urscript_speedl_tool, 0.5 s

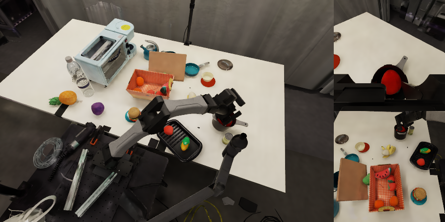R 310 820 487, 67 69 27, 37 0 -93, 74. Camera 918, 0 84 54, 100 0 0

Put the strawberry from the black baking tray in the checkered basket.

speedl(in_tool([-0.001, -0.001, 0.001, 0.00, 0.00, 0.00]), a=5)
rq_move(2)
